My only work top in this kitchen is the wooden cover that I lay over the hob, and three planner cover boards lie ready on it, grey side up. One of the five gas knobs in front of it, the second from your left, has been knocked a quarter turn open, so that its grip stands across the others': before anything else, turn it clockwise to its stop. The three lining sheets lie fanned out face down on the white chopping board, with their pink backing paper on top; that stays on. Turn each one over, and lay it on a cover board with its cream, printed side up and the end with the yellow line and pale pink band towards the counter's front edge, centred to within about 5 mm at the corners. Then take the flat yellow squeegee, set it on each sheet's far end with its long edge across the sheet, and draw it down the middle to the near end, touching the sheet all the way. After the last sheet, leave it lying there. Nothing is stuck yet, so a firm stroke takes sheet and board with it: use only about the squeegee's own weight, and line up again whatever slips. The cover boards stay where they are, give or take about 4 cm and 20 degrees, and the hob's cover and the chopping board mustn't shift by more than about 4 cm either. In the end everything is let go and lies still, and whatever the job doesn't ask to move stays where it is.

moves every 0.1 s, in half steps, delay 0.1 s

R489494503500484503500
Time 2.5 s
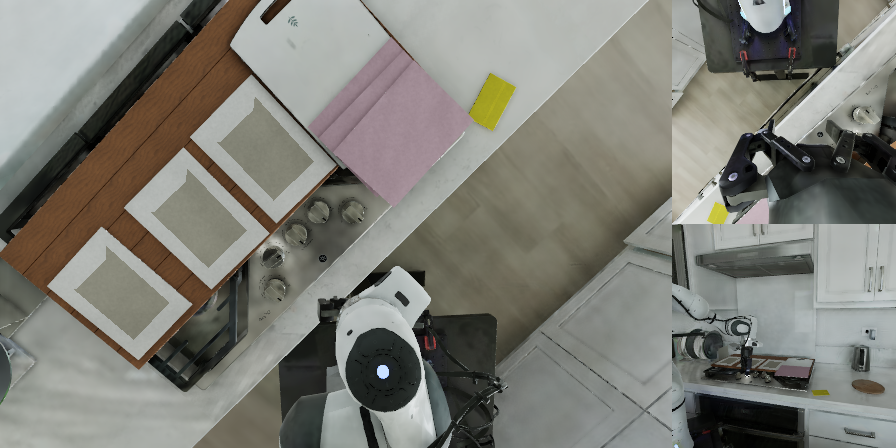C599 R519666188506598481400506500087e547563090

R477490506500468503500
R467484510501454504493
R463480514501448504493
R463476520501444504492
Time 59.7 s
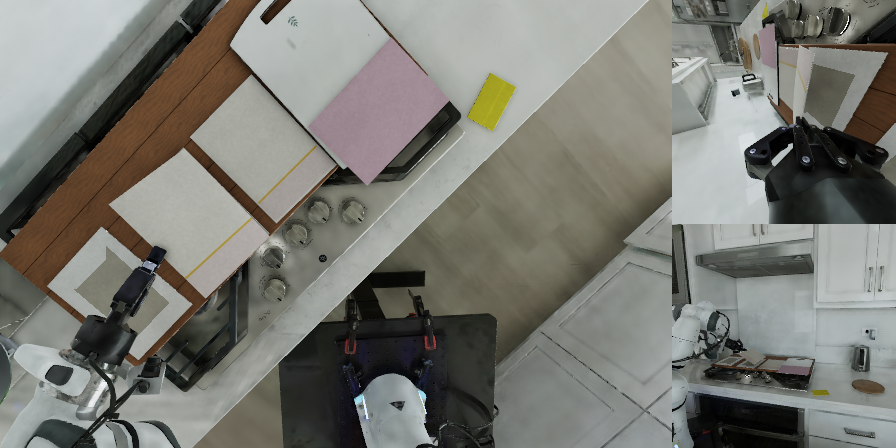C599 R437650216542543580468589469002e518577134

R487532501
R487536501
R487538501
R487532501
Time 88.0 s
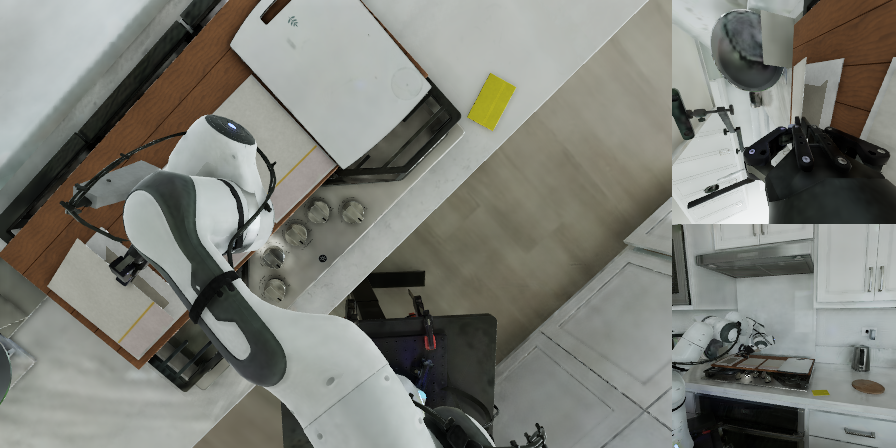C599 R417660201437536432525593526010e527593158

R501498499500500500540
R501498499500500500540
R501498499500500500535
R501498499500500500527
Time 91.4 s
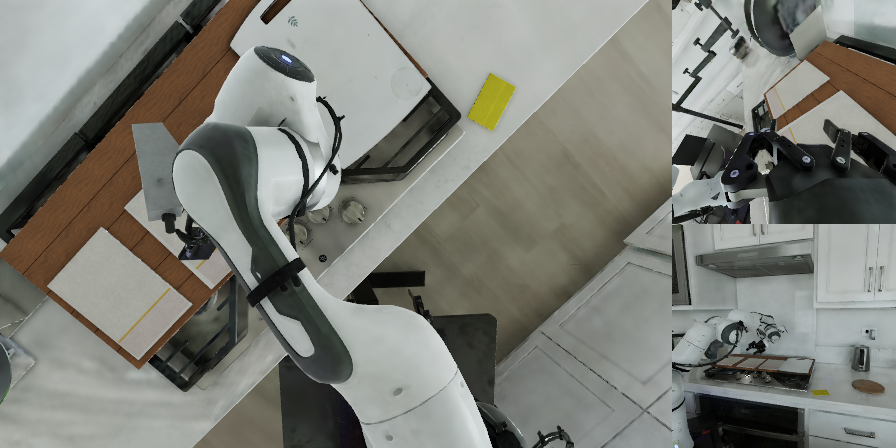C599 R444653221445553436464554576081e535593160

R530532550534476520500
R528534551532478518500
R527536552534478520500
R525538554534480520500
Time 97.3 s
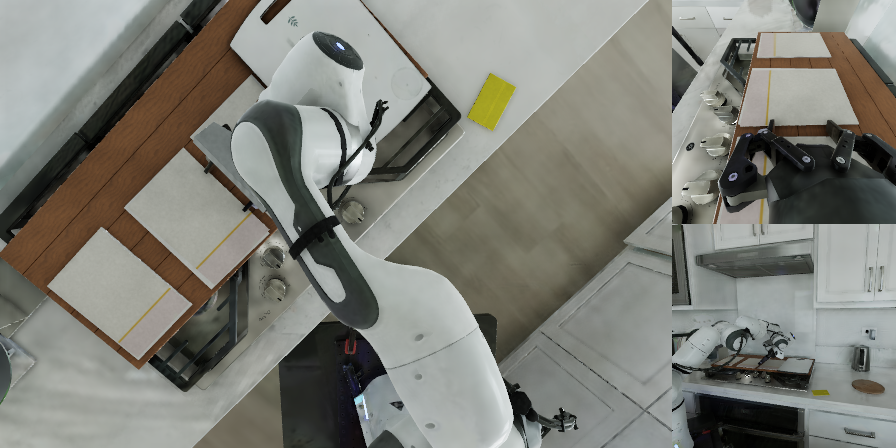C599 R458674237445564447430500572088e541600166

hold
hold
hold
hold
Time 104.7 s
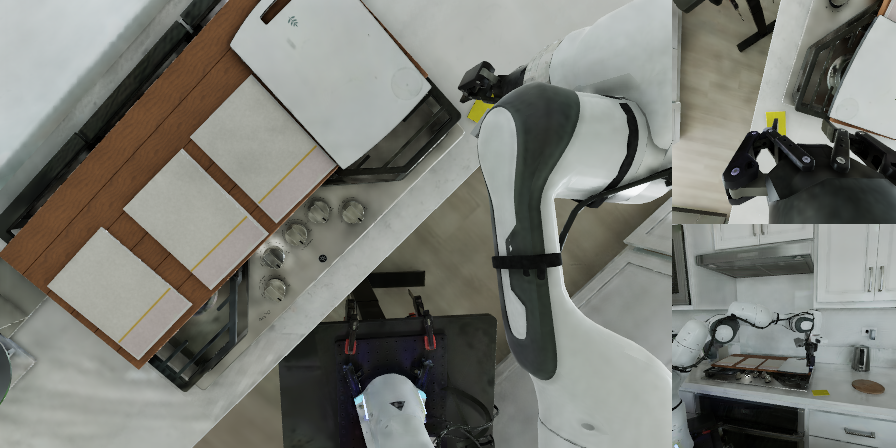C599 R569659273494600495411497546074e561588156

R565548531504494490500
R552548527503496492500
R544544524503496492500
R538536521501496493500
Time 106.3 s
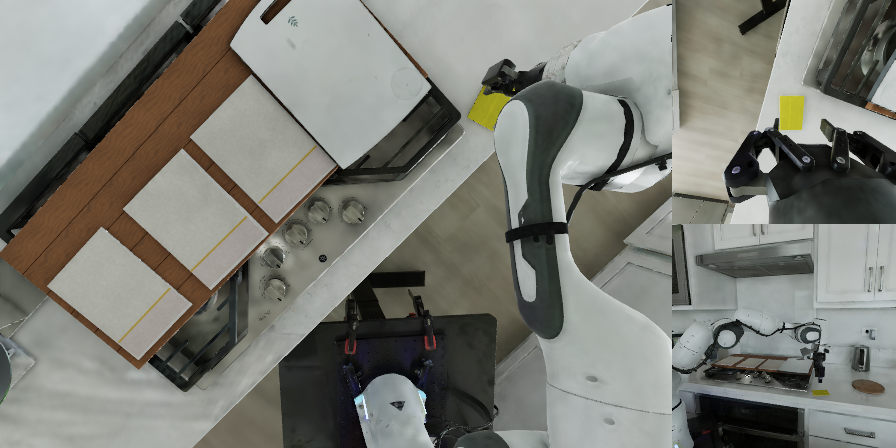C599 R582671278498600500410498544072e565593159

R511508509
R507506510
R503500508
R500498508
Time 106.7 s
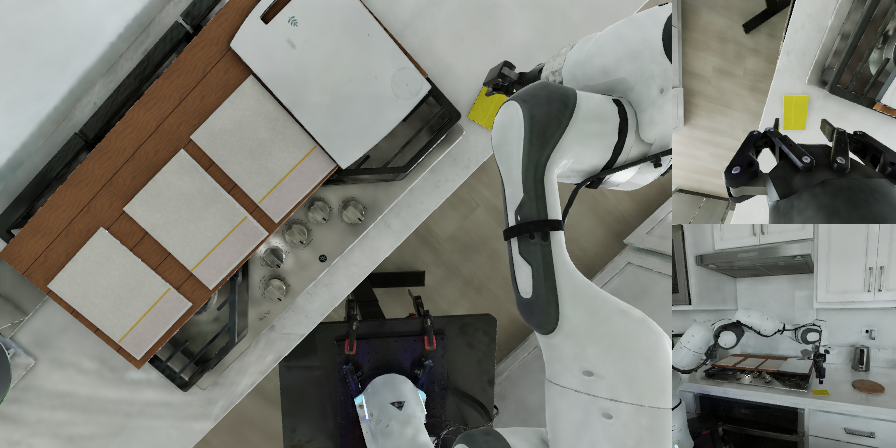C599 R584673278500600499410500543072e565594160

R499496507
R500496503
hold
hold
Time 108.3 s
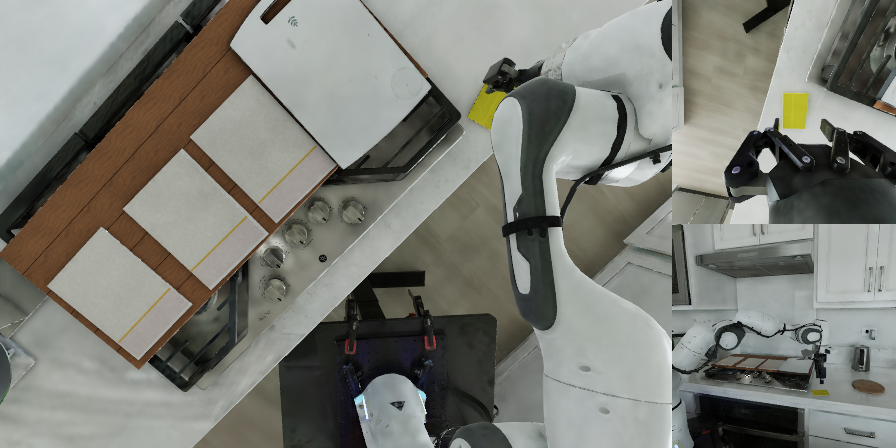C599 R584674279500600499410501543072e565595161

R503560511
R504554513
R503544511
R503538511
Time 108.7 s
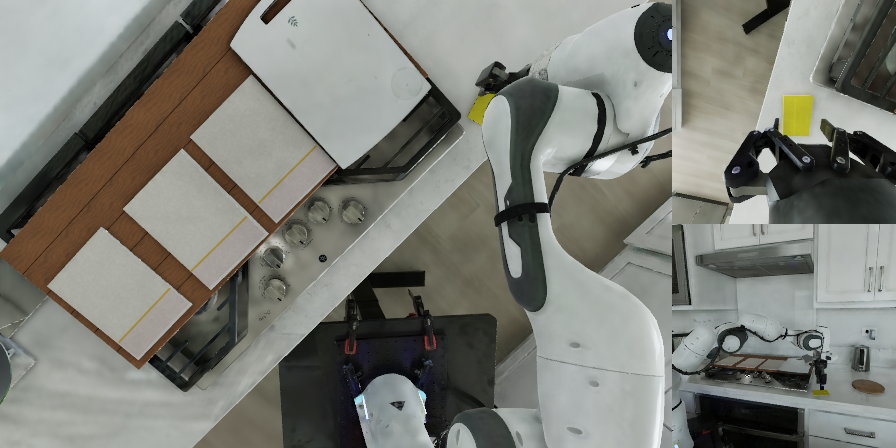C599 R584682280500600497410501543072e566598163

R503532508
R501528507
R503520506
R501520504506500500495
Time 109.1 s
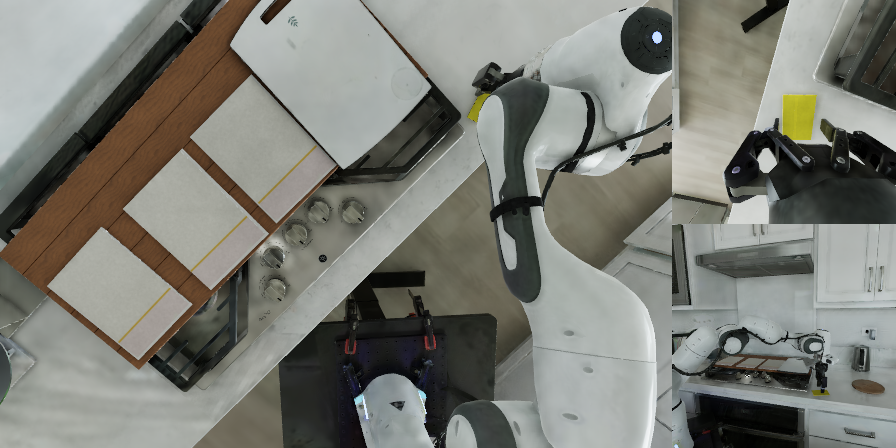C599 R584686281500600497410501543072e566600164

R501520504506500500495
R500524503
R501522501
R500518500
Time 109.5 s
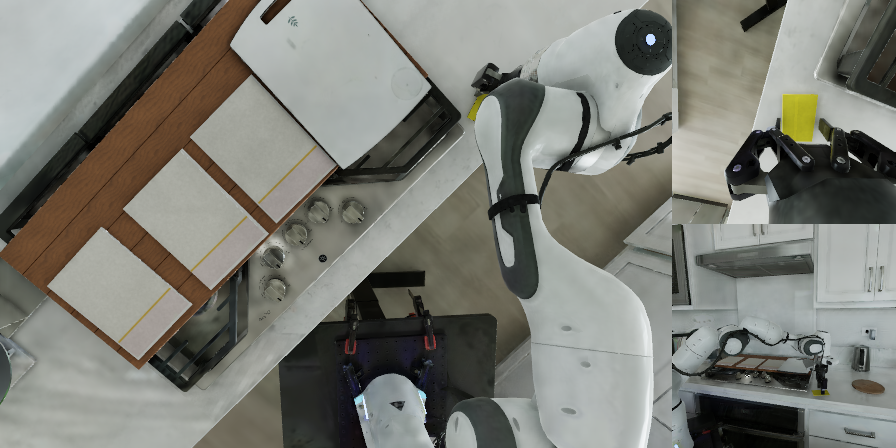C599 R585689281500600498410501543067e566601165

R500512500
R500508500
R501506501
R500506500
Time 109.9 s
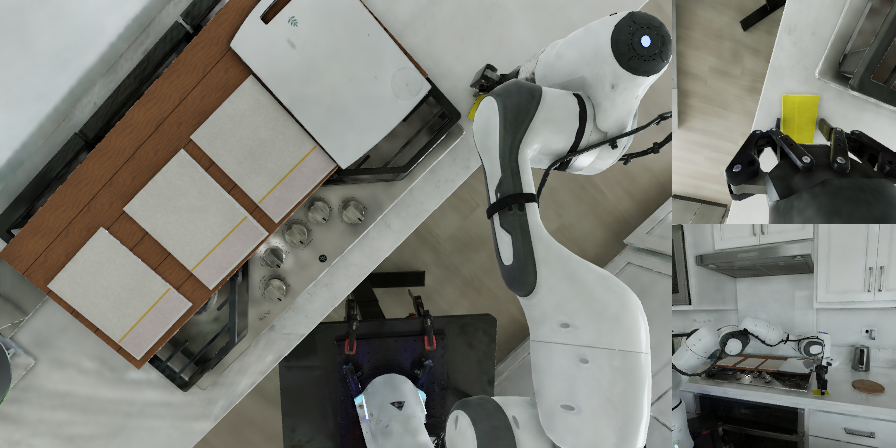C599 R585690281500600498410501543067e566601165

R500506497
R500502494
R501496493
R501496493
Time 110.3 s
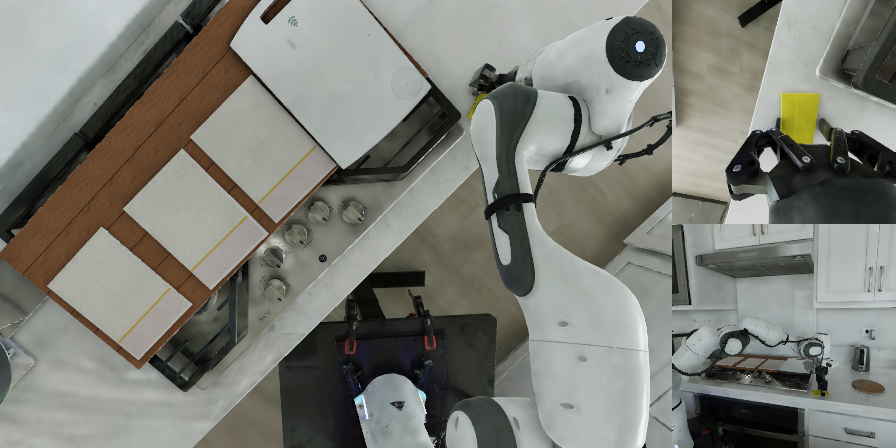C599 R584691282500600500410500543068e566601165

R501496493
R500496494
R500496497
R497496500
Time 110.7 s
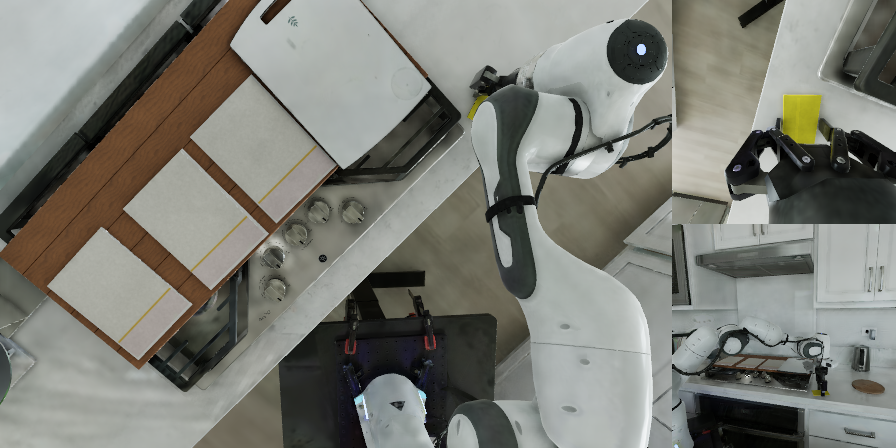C599 R585691281500600500410500543068e567600164

R497498500
hold
hold
hold
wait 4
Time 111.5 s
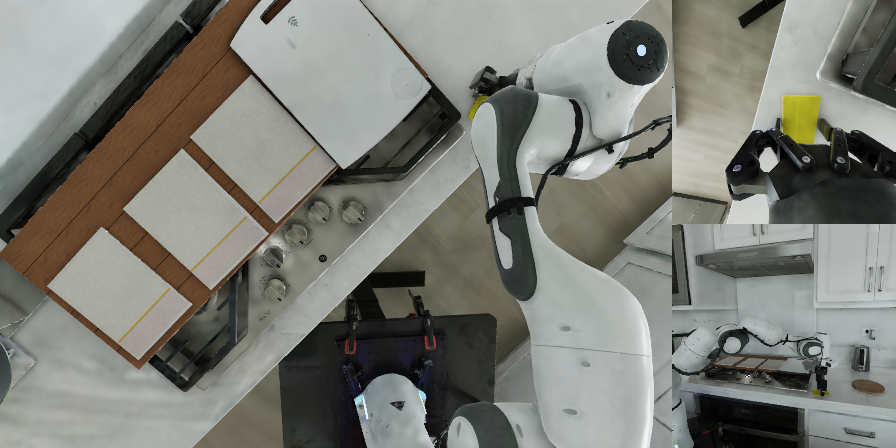C599 R585690281500600500410500543068e567600164

hold
R500500503500500500485
R500500503500500500485
R500462503500500500488
R500424503500500500494
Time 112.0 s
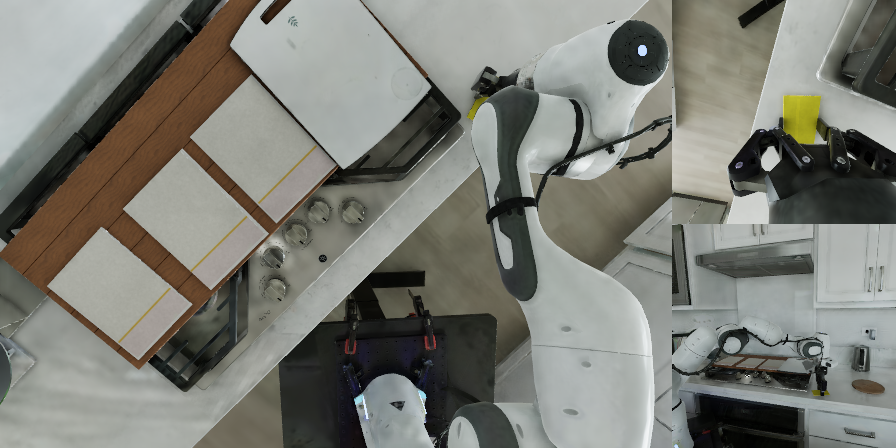C599 R585690281500600500410500543059e567599163

R497390500499500499494
R493370496497502500494
R472382491
R452404491496504501490
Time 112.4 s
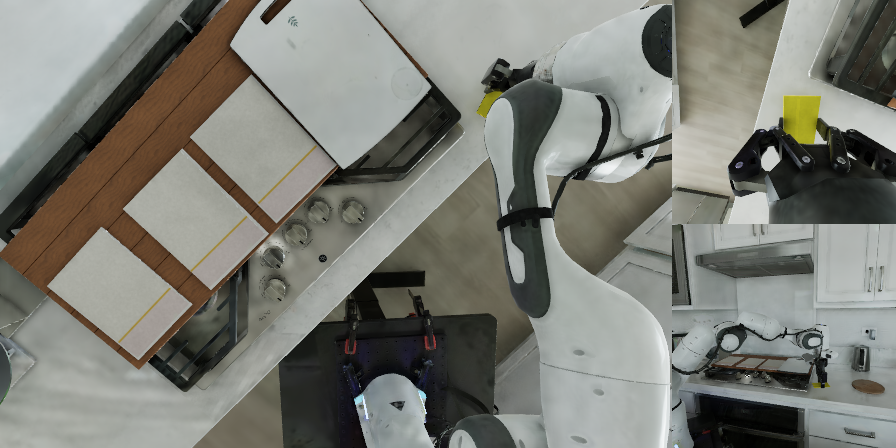C599 R585679282500600501410500543059e566597162

R425442490496508501490
R407470488494510500490
R407488486494510500490
R407498480493510501490
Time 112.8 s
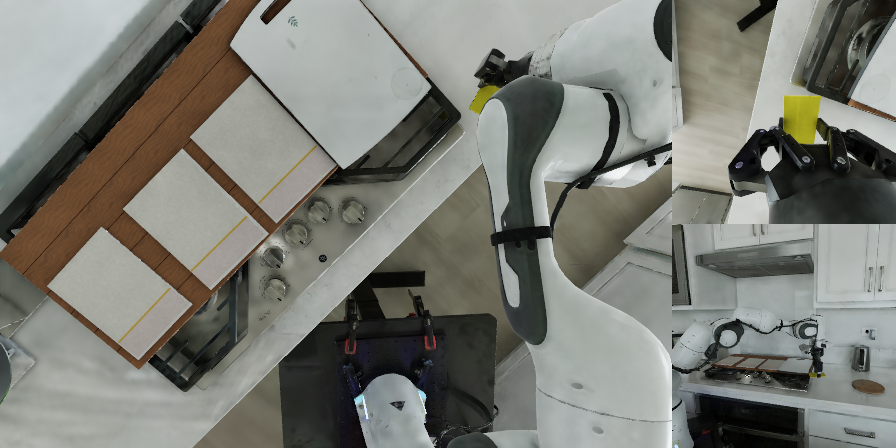C599 R574666281500600502411499545059e562592159

R410500474494510500490
R410498474494510500490
R434496479497508500490
R432496480497510500490
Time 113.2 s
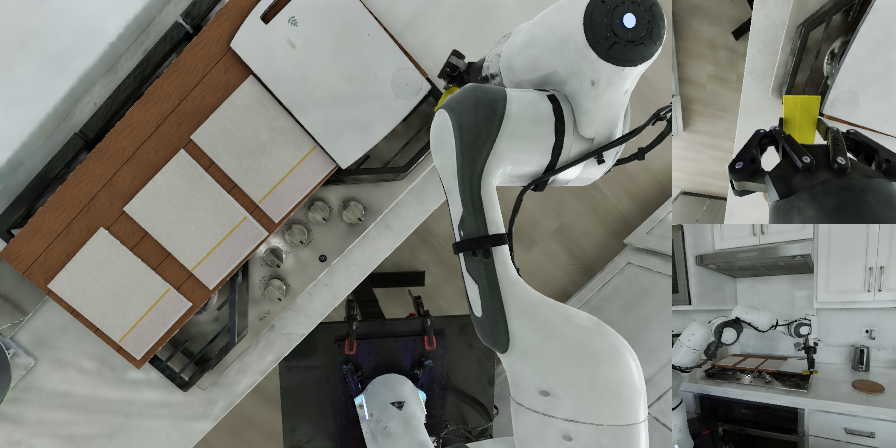C599 R562667280500600500412500548059e558591159

R428496481499510499490
R417498481500510500490
R434498487500508500490
R431498484500508500490
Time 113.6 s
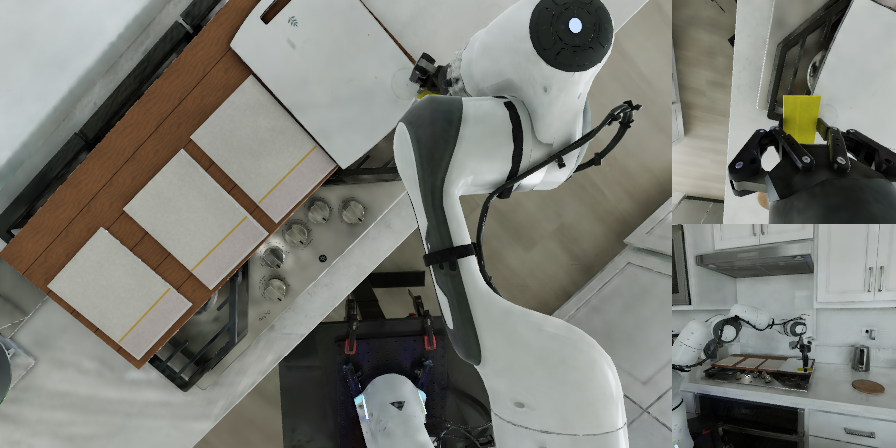C599 R550666278500600499414500551059e555589158

R427498486499510499490
R417498484499512499490
R435498488501510499490
R432496488501508499490
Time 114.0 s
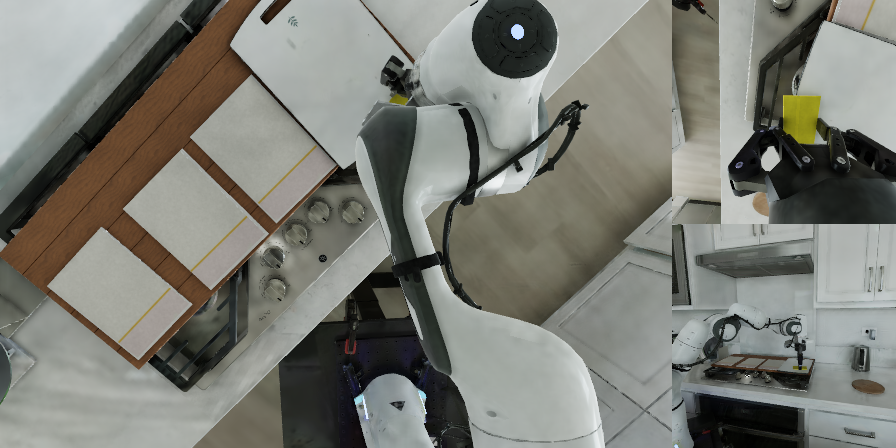C599 R539666276499600499416500554059e551588157

R431496487500510497490
R421496486500510497490
R438498488500508497490
R435498488500508497490
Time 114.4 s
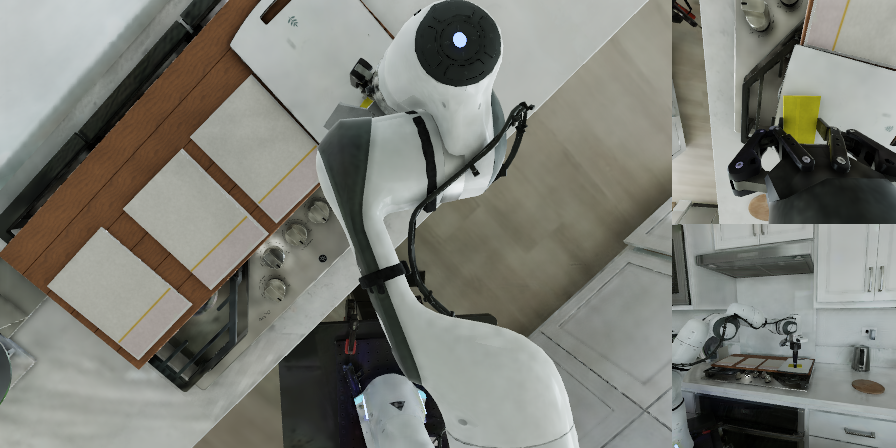C599 R527666275499600499418499557059e547587156

R432498488500510497490
R421498488500510497490
R439498493500508497490
R434498493500508497490
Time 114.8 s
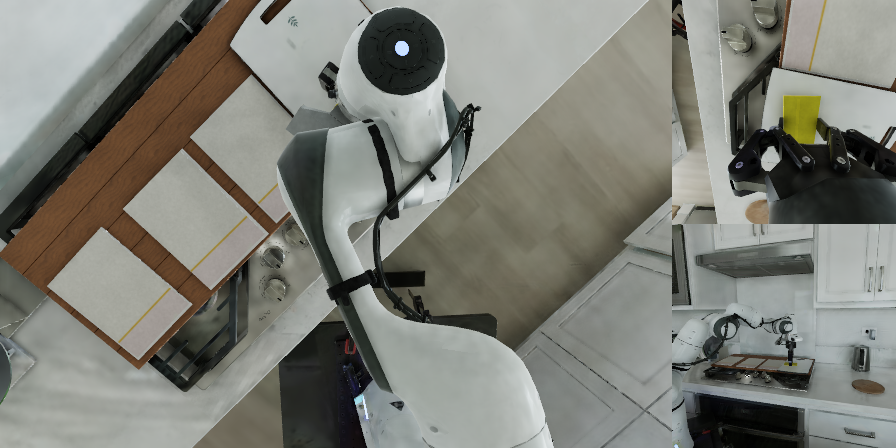C599 R514666273499600499420499560059e543587156

R432500494500510497490
R419500495500510497490
R436500498500508497490
R431502501500508497490
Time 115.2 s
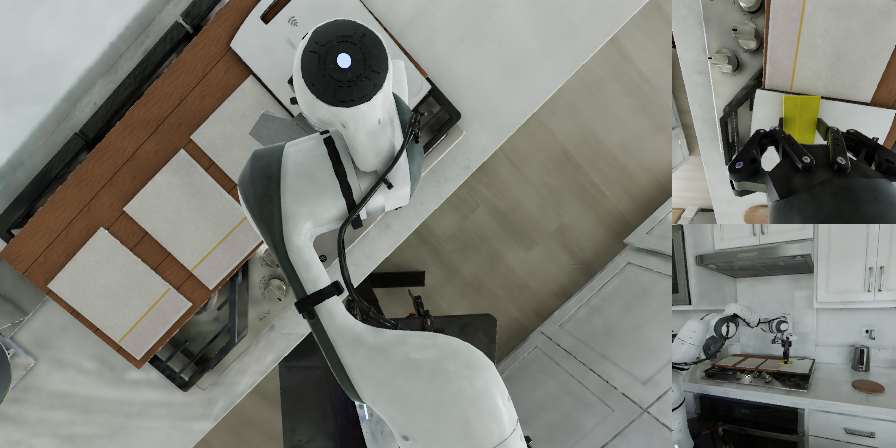C599 R503666270499600500422499562059e540587155

R428502504500510497490
R415502505500510497490
R432502508499508499490
R429502508497508497490
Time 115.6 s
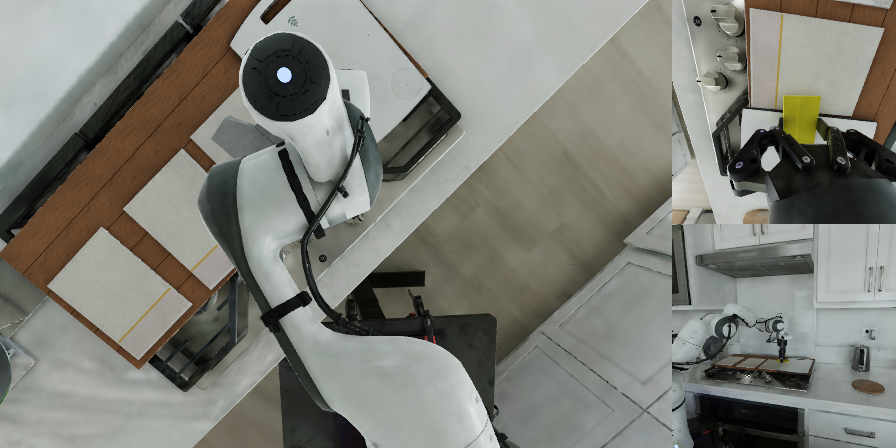C599 R493666269499600500424499565059e536587155

R426502505497510497490
R417502504497512497490
R434502504497510497490
R434504504497508497490
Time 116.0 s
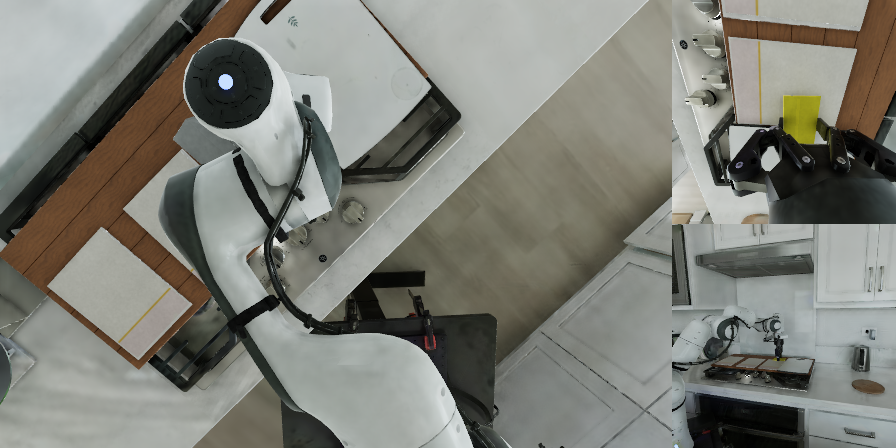C599 R480666267499600501426498568059e531590157

R438506505496508496490
R439506504496508496490
R442506504497508497490
R459506507497506497490
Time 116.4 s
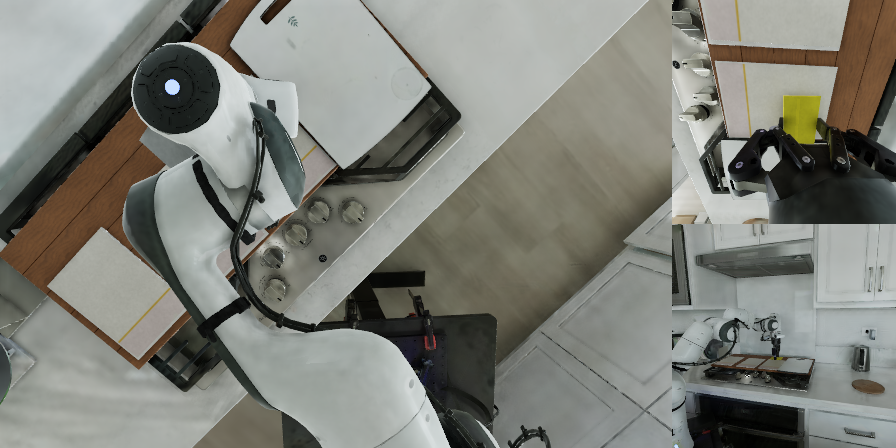C599 R472666266499600501428499569059e527593158

R475514508497506497490
R487520510497504497490
R494526508497504497490
R493526507
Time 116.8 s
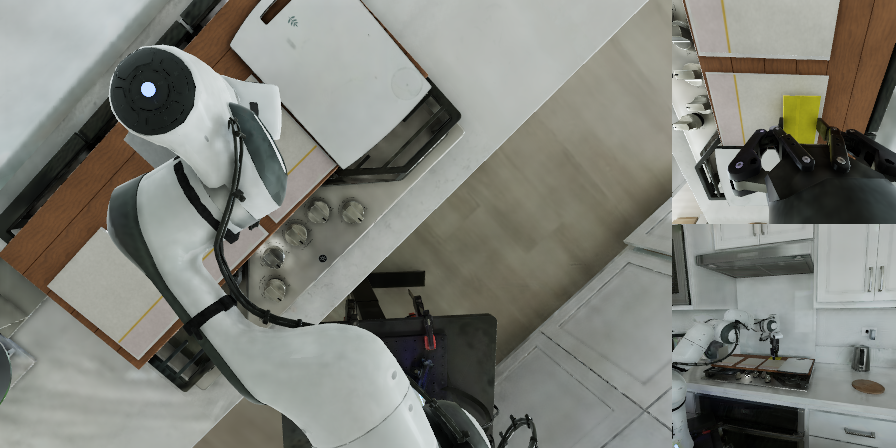C599 R466668266499600501429499570059e525596159

R491524508
R490522510
R490522510
R489520511
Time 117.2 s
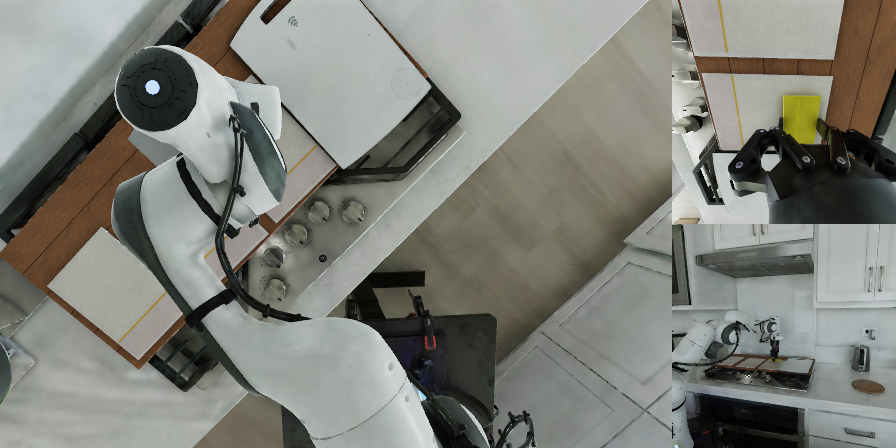C599 R466671266499600499429500571059e525597160

R490516510
R491512508
R493508510
R494506508
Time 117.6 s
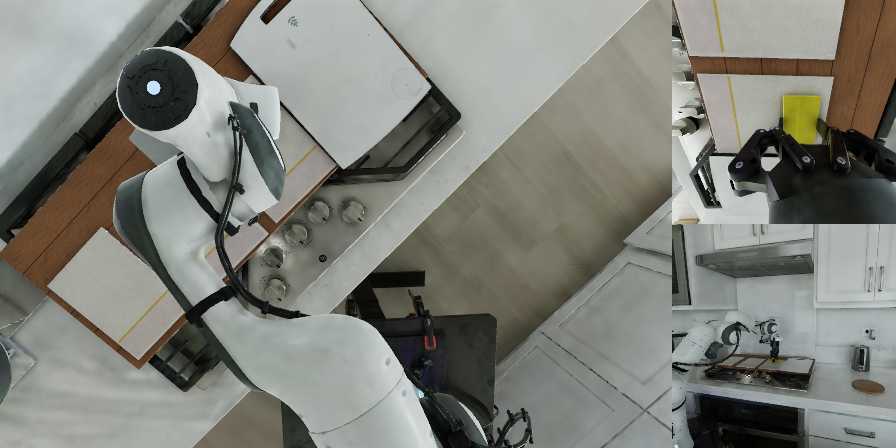C599 R466672266499600499429500571059e524598161

R494506508
R494506508
R494506508
R494504508
R497502508
R501500507
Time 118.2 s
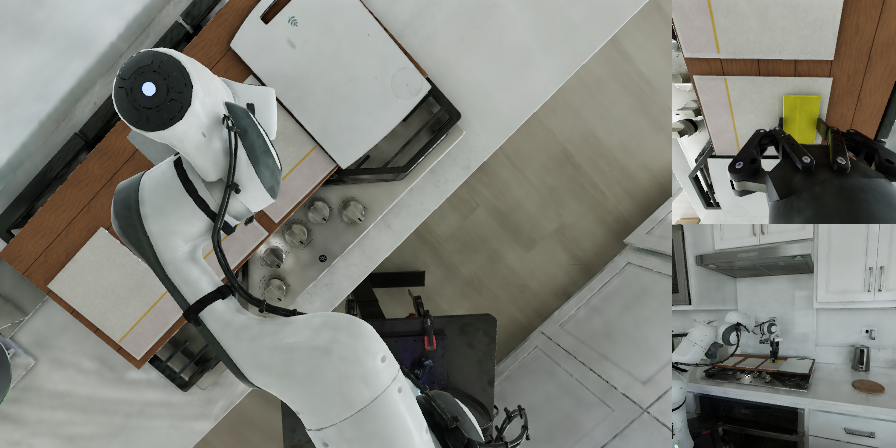C599 R465673266500600500430500571059e524599161

R501498504
hold
R503498497
R503498494
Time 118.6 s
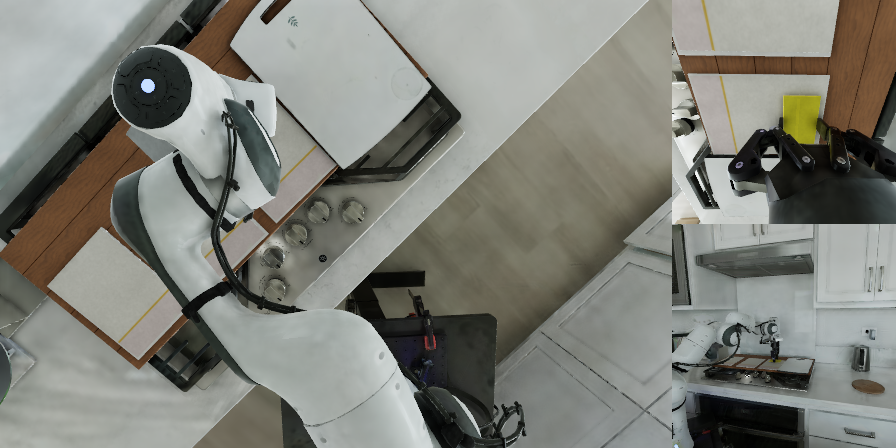C599 R465673268500600500430499572059e523600161

R503498494
R503498494
R503498494
R503498494
R501498496
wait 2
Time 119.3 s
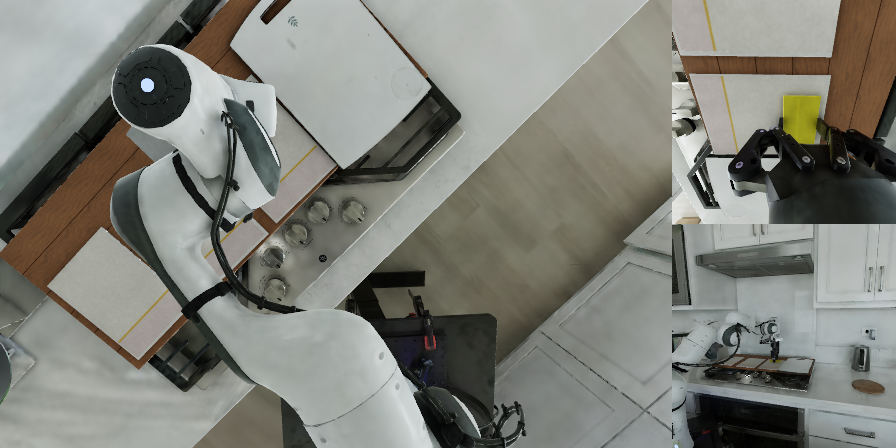C599 R465673267500600500430500572059e523600161

hold
R501498499500500500514
R501500499500500500509
R503502503499500499508
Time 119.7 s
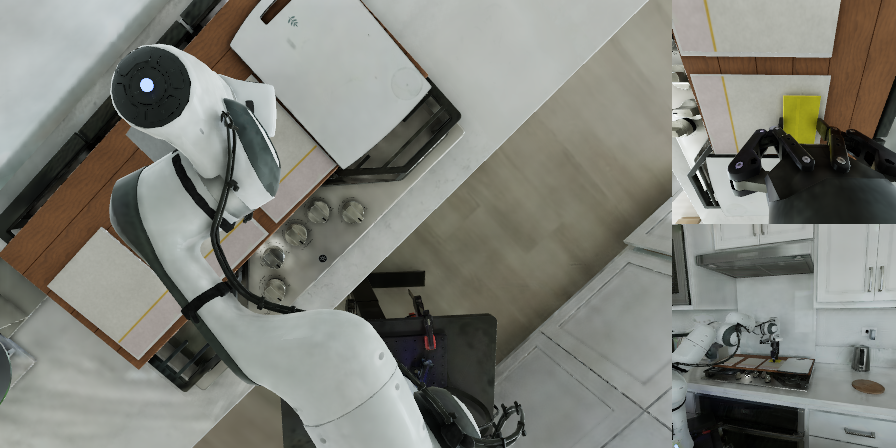C599 R465673267500600500430500572063e523600161

R506504506497500497500
R504504507
R500506508
R497510508
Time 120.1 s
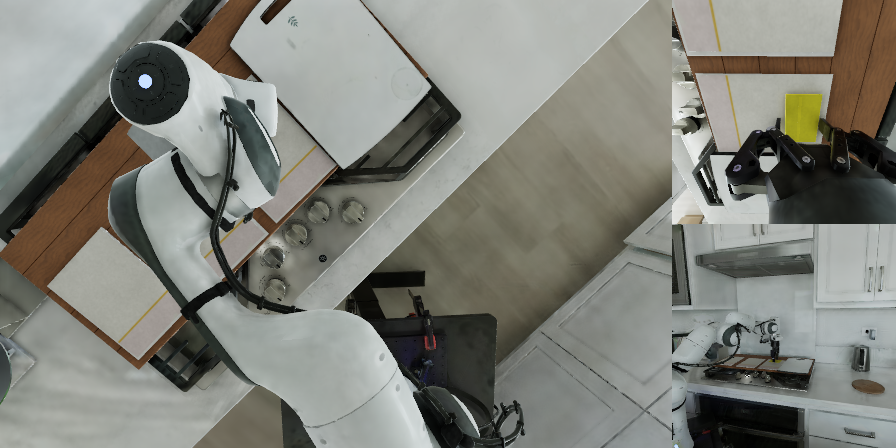C599 R466672267501600499431502572067e523600162

R497510508
R497510508
R497508508
R499506507
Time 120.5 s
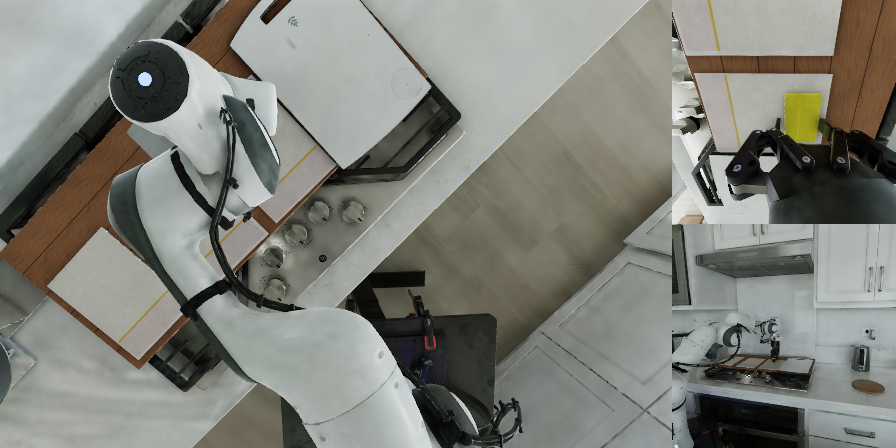C599 R466673267501600498431502572067e523601162

R499504504
hold
hold
hold
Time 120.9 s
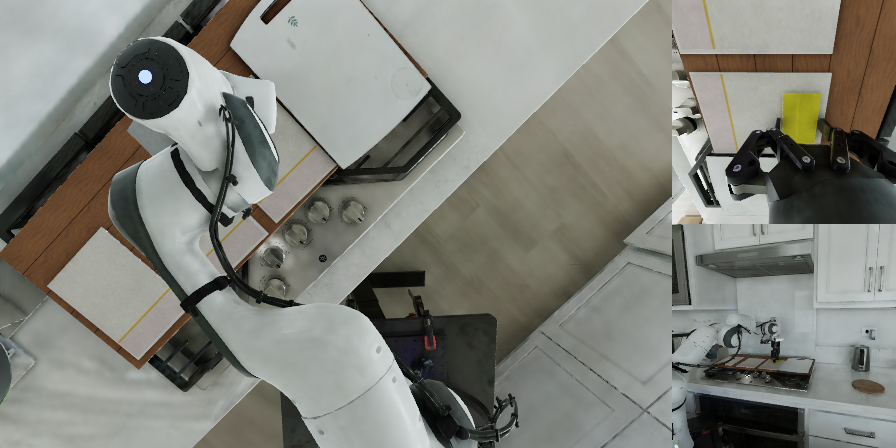C599 R465674268501600499431502572067e522602163

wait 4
R501502499
hold
hold
hold
R503502497
R506502494
R509502492
R513502487
R517500483
